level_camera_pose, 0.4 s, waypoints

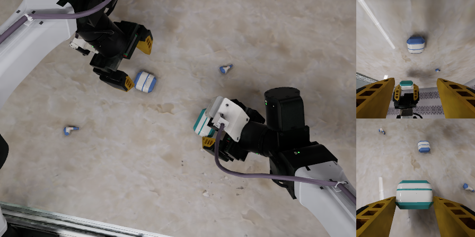R 78 701 149, -65 68 35, 46 -2 89, 59. L -81 659 265, 42 90 -15, 41 -4 91, 67. Camera 769, 0 97 23, 100 0 0
R520675287435568535546498589059 L480665316542590485541496591067

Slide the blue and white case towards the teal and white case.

R519683287439573530544500590019 L475676320531594486539501592069
